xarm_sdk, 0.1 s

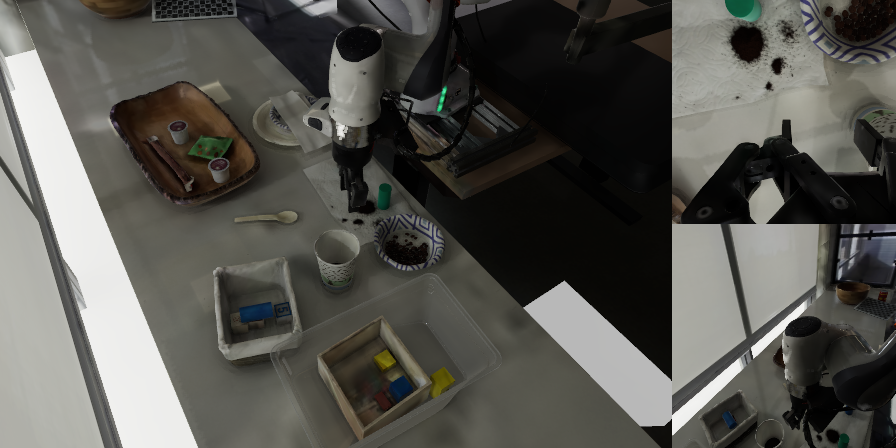R 422 285 139, 1 -3 -100, 29 96 -3, 57. Camera 805 874 871, -33 -56 -76, -86 51 0
arm.set_servo_cartesian([421.6, 285.3, 138.6, -178.4, 1.0, 163.0])
arm.set_gripper_position(555)

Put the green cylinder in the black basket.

arm.set_servo_cartesian([326.6, 250.3, 128.3, -180.0, 0.3, 163.0])
arm.set_gripper_position(553)
